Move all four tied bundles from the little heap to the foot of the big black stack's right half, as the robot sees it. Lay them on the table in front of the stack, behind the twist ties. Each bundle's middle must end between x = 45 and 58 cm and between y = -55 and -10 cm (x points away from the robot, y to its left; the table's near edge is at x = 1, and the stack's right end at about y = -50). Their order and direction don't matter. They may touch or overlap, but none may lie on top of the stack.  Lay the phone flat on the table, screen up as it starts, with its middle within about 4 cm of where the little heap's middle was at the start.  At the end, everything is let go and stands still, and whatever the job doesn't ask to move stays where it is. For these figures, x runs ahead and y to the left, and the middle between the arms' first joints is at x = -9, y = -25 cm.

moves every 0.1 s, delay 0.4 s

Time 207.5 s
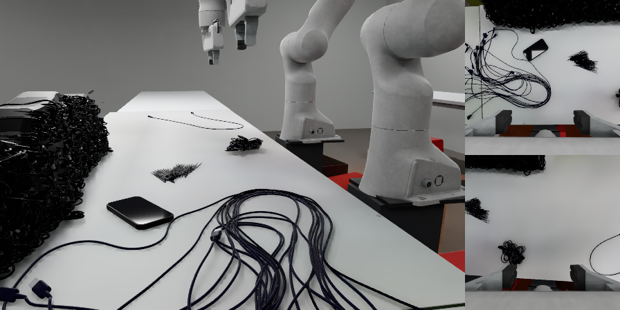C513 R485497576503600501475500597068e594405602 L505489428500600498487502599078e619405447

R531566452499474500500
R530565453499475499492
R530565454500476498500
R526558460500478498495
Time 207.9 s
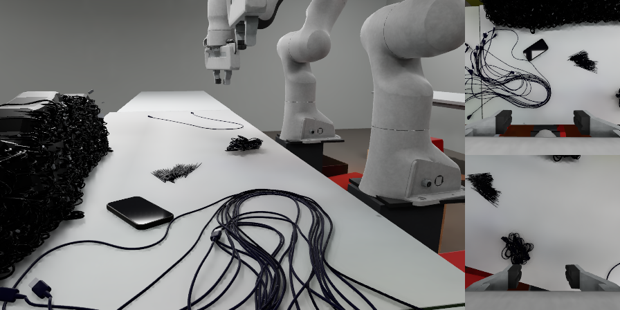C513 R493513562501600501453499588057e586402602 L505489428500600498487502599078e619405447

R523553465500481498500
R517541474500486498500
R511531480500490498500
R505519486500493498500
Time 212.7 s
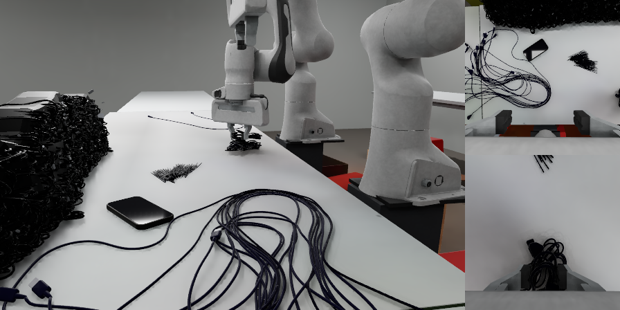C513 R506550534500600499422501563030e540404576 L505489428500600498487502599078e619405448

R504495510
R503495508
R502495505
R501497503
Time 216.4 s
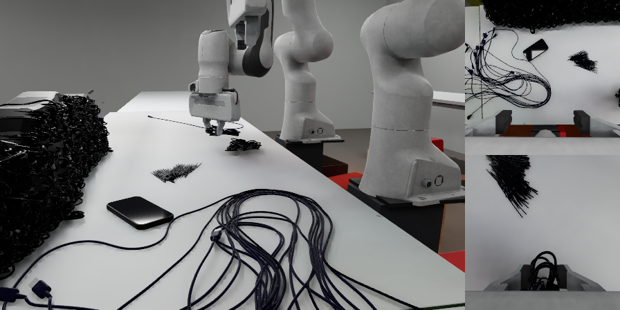C513 R484546523500600498435501576030e534406574 L505489428500600498487502599078e619405448

R423507453503517499500
R422507453502518499500
R423508453502518499500
R424510454502517499500
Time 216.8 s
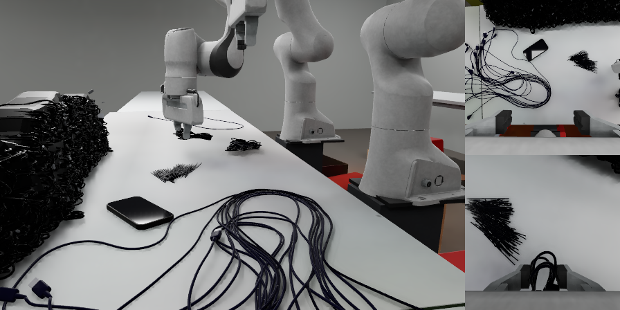C513 R462546510500600498448501586030e522414567 L505489428500600498487502599078e619405448

R434520460502513499500
R444529466502510500500
R463533477502506500500
R477533486502504500500
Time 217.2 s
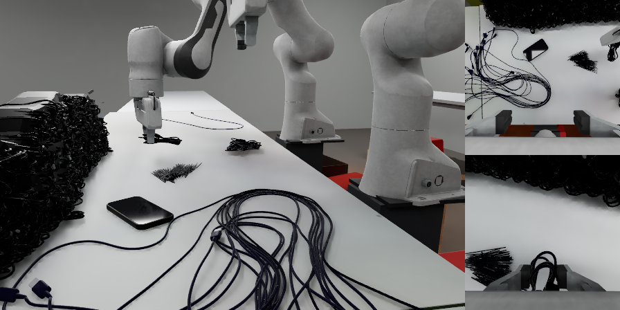C513 R441547498500600499463501593030e512426560 L505489428500600498487502599078e619405448

R487525492502503500500
R491516496
R492506497
R493500498
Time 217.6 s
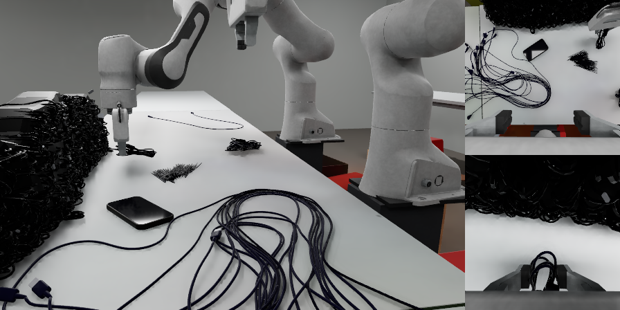C513 R427554490501600499471501596030e504439554 L505489428500600498487502599078e619405448

R494497499
R494496499
R495496500502502501519
R495496500502502501519
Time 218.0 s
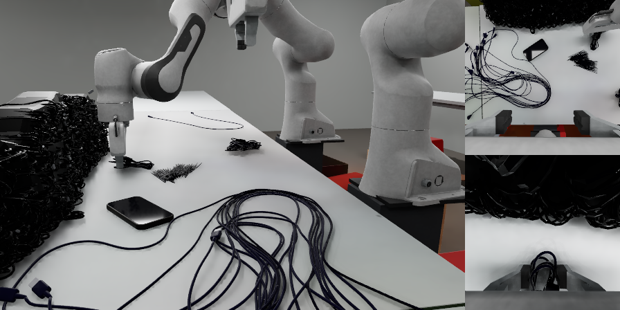C513 R426561488502600499472501596030e502446552 L505489428500600498487502599078e619405448

R497497500502501500512
R498499500
hold
hold
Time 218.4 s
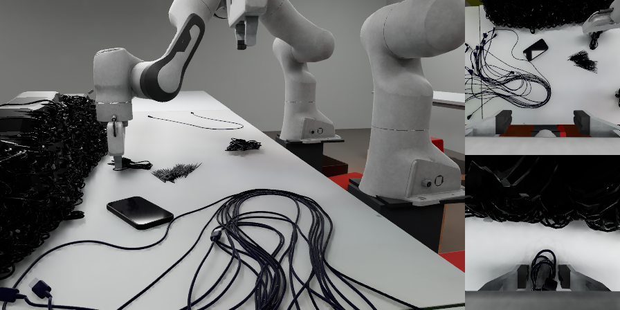C513 R425560488501600499473501596043e502446552 L505489428500600498487502599078e619405448

hold
hold
hold
hold
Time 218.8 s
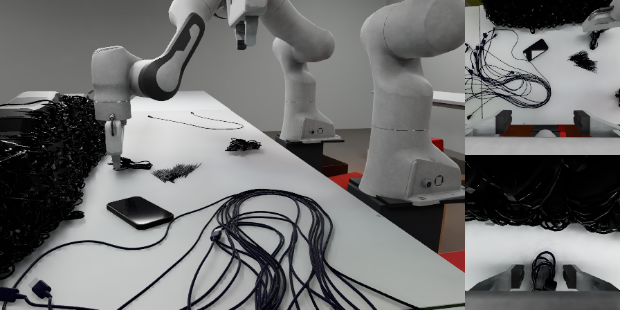C513 R424560488501600501473499596049e502446551 L505489428500600498487502599078e619405448

hold
R501490500
R501481500
R506464504
R512449508
R533453523
R554462538
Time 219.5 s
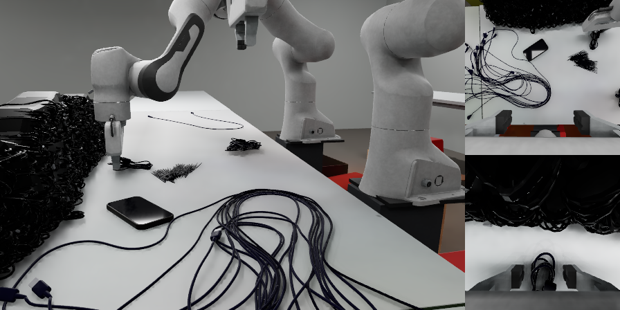C513 R424560488501600501474499596049e502446551 L505489428500600498487502599078e619405448

R573479552
R583490560499499500500
R587496564
R589497566
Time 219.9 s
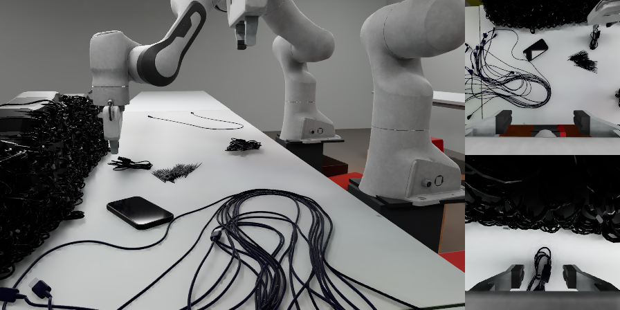C513 R425549489501600501474499596049e505439553 L505489428500600498487502599078e619405448

R589495566498499501500
R588493565498499502500
R587492563498498502505
R586492562498498502505
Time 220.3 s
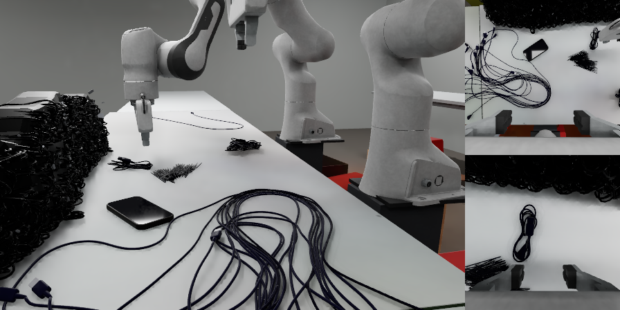C513 R443548502502600502473498596049e514425560 L505489428500600498487502599078e619405448

R586493562497498502506
R585493561497498502500
R584493560497498503500
R582493560498498503500
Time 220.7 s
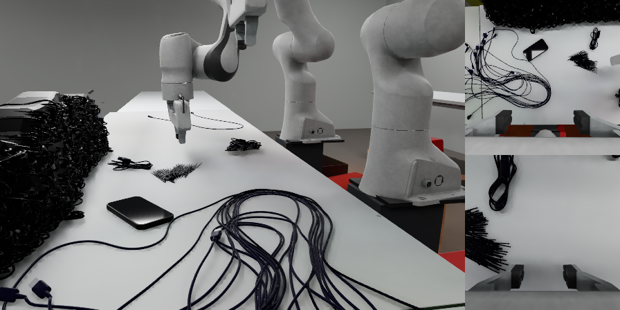C513 R465550518503600503472498596051e524414567 L505489428500600498487502599078e619405448

R574493554498498503500
R566493548498498503500
R550492537498498503500
R538492528498498503500
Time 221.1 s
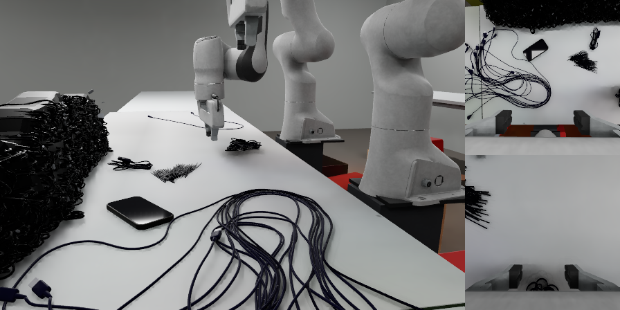C513 R487551533503600502472499596054e534407574 L505489428500600498487502599078e619405448

R524493518498498503500
R516493512497497503500
R511495508498497503500
R509495507498497503500
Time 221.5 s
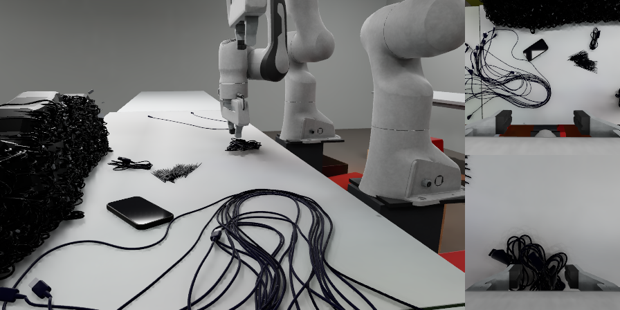C513 R503551545504600503472499596054e542402579 L505489428500600498487502599078e619405448

R509496506498497503500
R509496506498497503500
R508496506498497503500
R506497505499498502500
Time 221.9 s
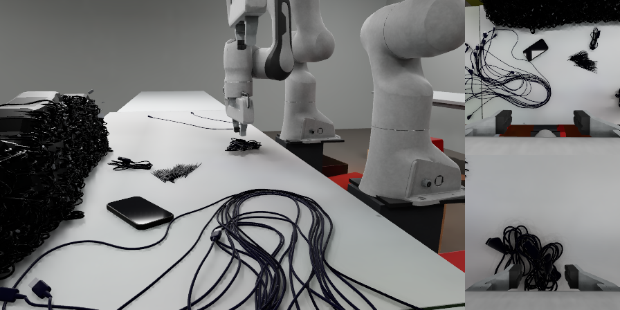C513 R506550548503600502473499596054e545401581 L505489428500600498487502599078e619405448

R503498504
R503500505
R504502505
R505504505
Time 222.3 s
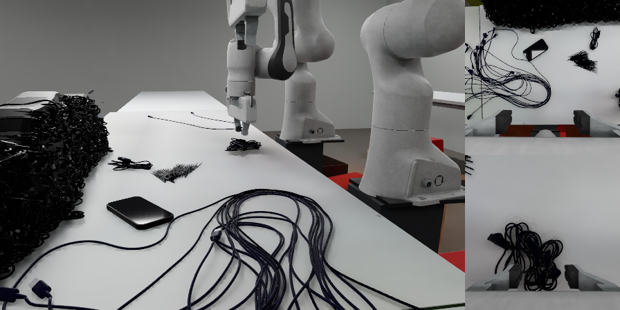C513 R508549548501600501471500596054e546401581 L505489428500600498487502599078e619405448

R506504505
R505504504
R504503503
R503503502
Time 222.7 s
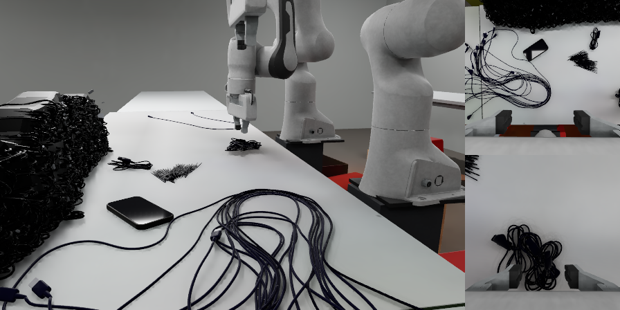C513 R507548548500600500470500595054e548400582 L505489428500600498487502599078e619405448

R502503501
R501502500
hold
hold
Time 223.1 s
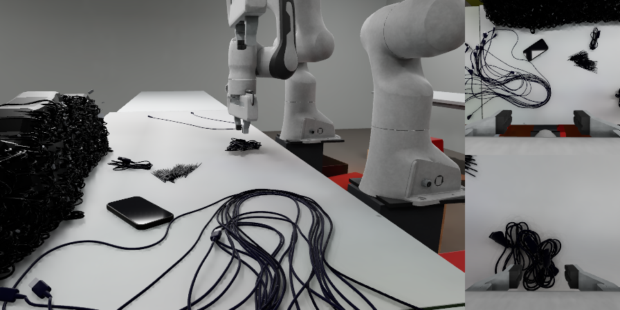C513 R508548549500600500469500595054e548400582 L505489428500600498487502599078e619405448

R498500498
R498499498
R497498497
R497498497
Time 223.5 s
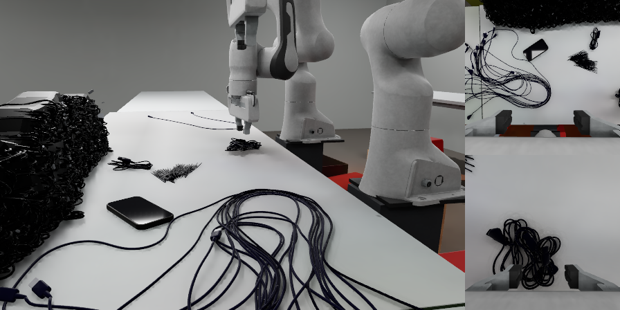C513 R509549550501600501469499595054e548401582 L505489428500600498487502599078e619405448

R497498497
R498505497
R499512496
R499519497
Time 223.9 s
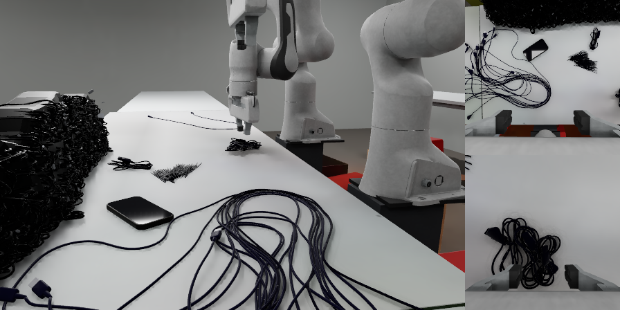C513 R509550550502600501470499595054e547401582 L505489428500600498487502599078e619405448

R499525496
R498524495
R496522494
R493518493
R491515493
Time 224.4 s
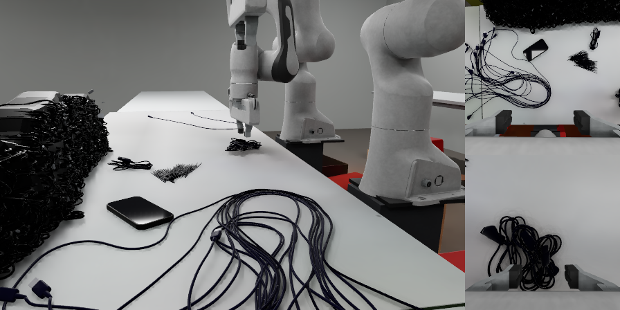C513 R510552550501600501470500595054e543402580 L505489428500600498487502599078e619405448

R491511492500499501495
R491507493500499501495
R492505494501499500495
R493505497501500500496
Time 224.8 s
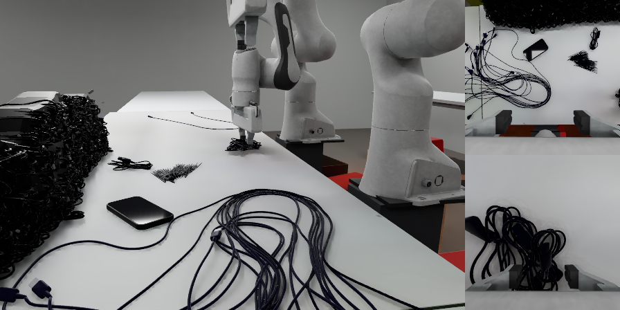C513 R512558551502600501470500595054e536405573 L505489428500600498487502599078e619405448

R494504496501499500495
R494504497
R494504497
R494503496
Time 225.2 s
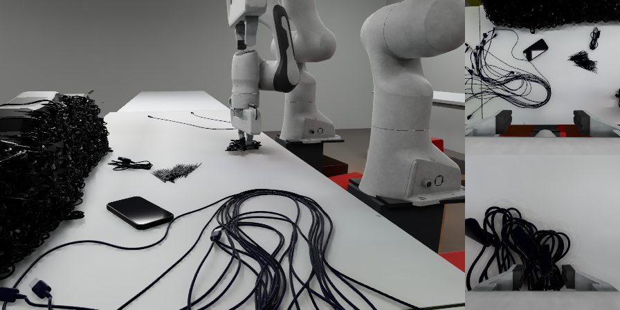C513 R511559550501600500470500595046e534407571 L505489428500600498487502599078e619405448

R495503497
R496502498
R497503498
R497504498
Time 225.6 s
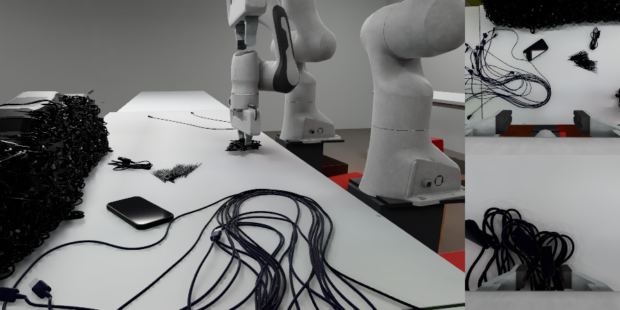C513 R510560549501600500470500595040e534407571 L505489428500600498487502599078e619405448

R497505499
R497507499
R497507499500500500495
R497507499500500500495
R497507499500500500495
R498506498500500500495
R498506498500500500495
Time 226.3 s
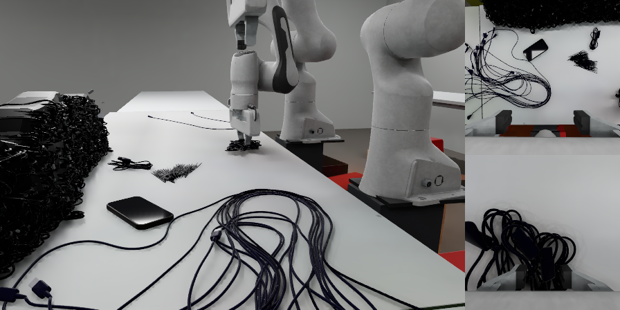C513 R510560549501600501469500595040e534408570 L505489428500600498487502599078e619405448

R498506498500500500495
R498504498500500500508
R498502498
R498502498
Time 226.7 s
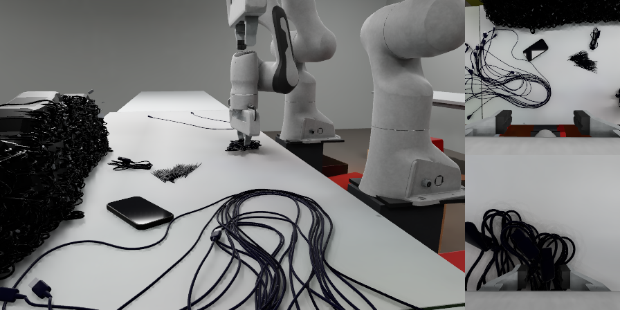C513 R510560549501600501470500595037e533408570 L505489428500600498487502599078e619405448

R498502498
R498502498
R498502498
R498502498
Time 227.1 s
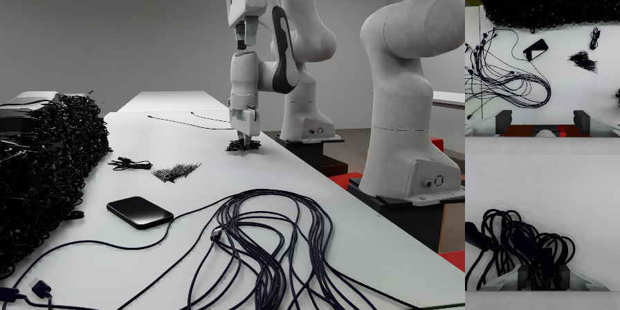C513 R510560549501600501470500595036e533408570 L505489428500600498487502599078e619405448

R498502498
R498502498
R498502498
R496499499
R495496500
R489496504
R482497508
R473499510
R465500510
R456502507501500499495
R451503502501499499495
R448503494501499499495
R445503489500499500495
R445503484500499500495
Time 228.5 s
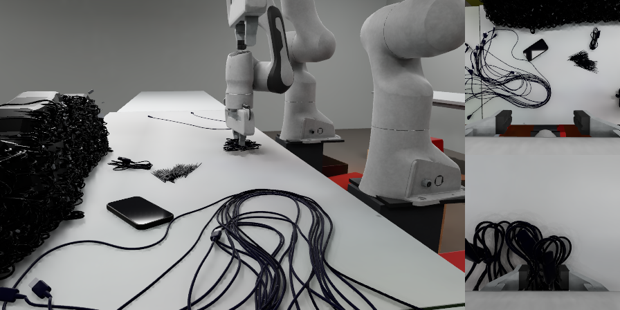C513 R504560551500600500471500596033e531408572 L505489428500600498487502599078e619405448

R443503481500499500495
R442504479500499500495
R442505477499499499495
R443505475499499499495
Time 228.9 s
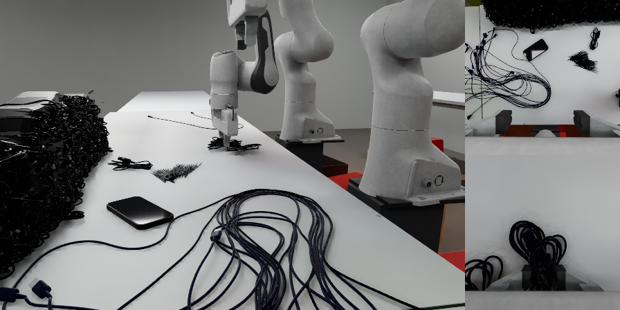C513 R492560551501600501471499596027e527409574 L505489428500600498487502599078e619405448

R443506473499500499508
R443507472
R444507470
R445507470
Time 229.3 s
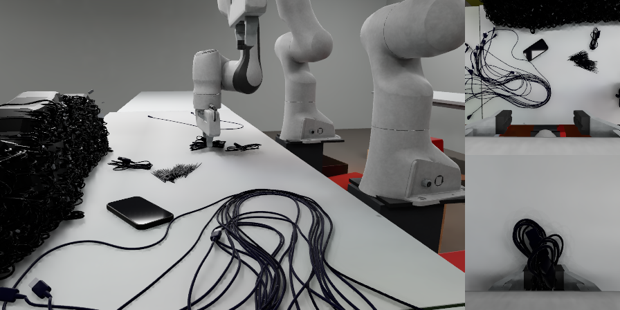C513 R479559546501600502472498596024e523411574 L505489428500600498487502599078e619405448

R446506469
R446506468498501499500
R446505467
R447505466497501499500
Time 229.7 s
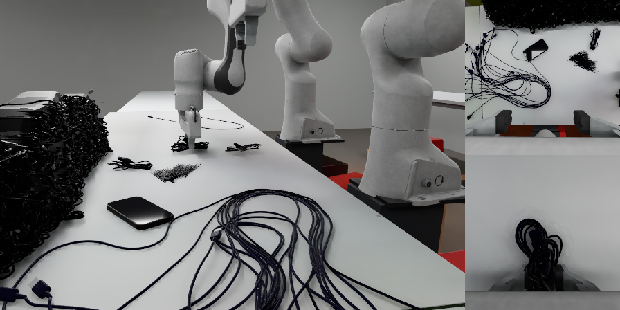C513 R465559540500600503472497596023e518415573 L505489428500600498487502599078e619405448

R447505465497500499500
R448505465497500499500
R448504464497500499500
R449503464497500499500
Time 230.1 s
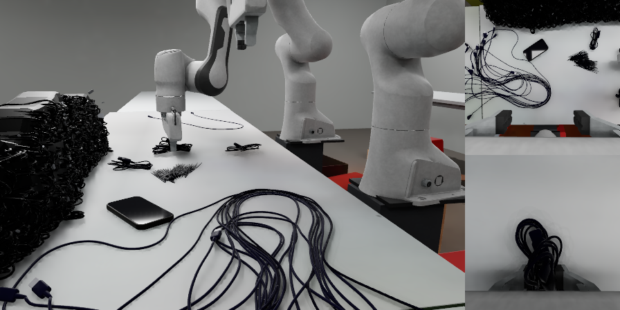C513 R452560533500600504473497596023e513420570 L505489428500600498487502599078e619405448

R449504463497500499500
R454504465497500499500
R458503467497500499500
R466502472497499499500
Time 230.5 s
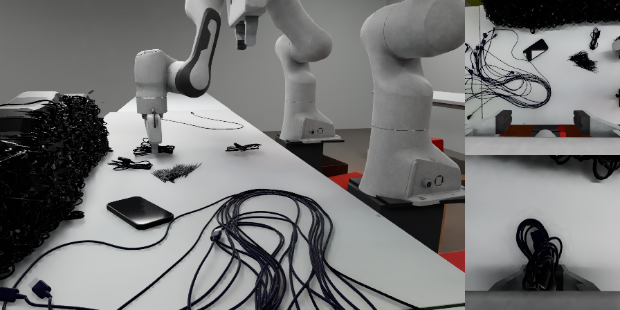C513 R439560525500600504474497596023e507426567 L505489428500600498487502599078e619405448

R472501476496499499500
R480501481496499499500
R485501485496499499500
R489501488496499499500
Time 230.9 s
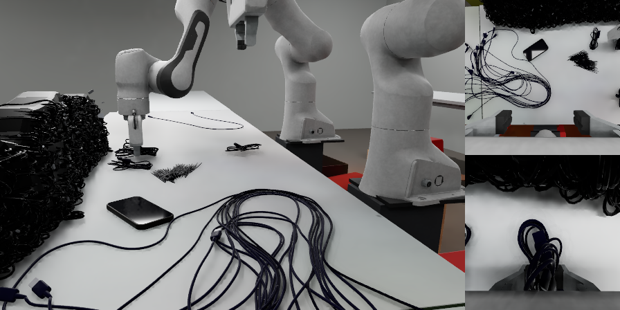C513 R428560518500600504474496597023e503432564 L505489428500600498487502599078e619405448

R491501489496499499500
R492501490496499499533
R492501490496499499533
R493501491496500499521
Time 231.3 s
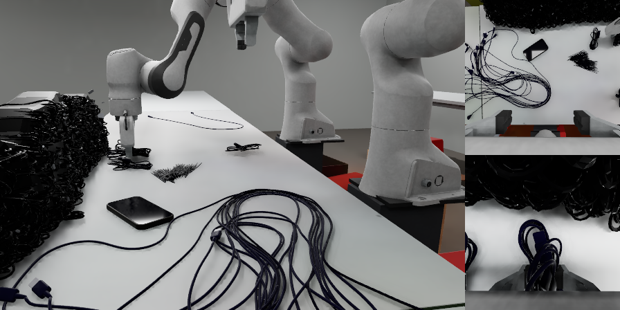C513 R425560515500600504474496596023e502436563 L505489428500600498487502599078e619405448

R494496492496500500500
R495492493497500500500
R497491495
R499493497
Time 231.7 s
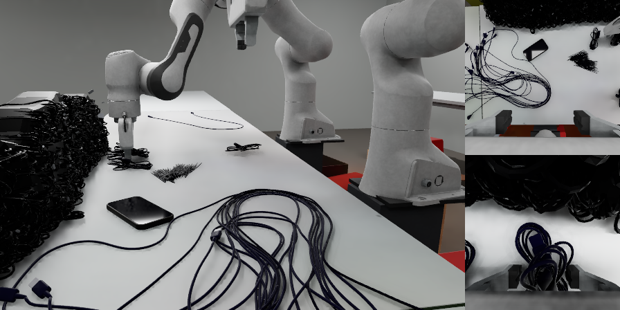C513 R424562515501600504474496596056e501437563 L505489428500600498487502599078e619405448

R502495500
R503497502
R503497503
R503497503
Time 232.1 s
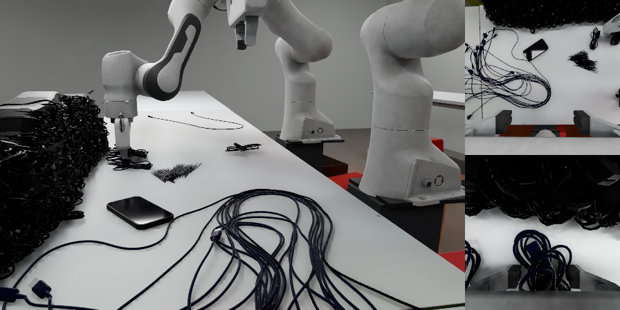C513 R422561513501600501474499596056e500438562 L505489428500600498487502599078e619405448

R503498503
R504498502
R504499502
R504499502
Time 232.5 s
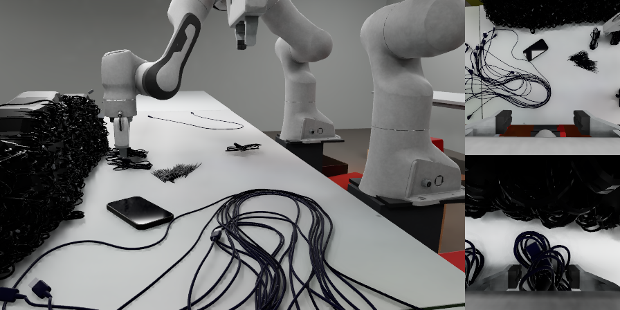C513 R422561512501600501474500597056e500438563 L505489428500600498487502599078e619405448

R503499502
R502500501
R501500501
hold
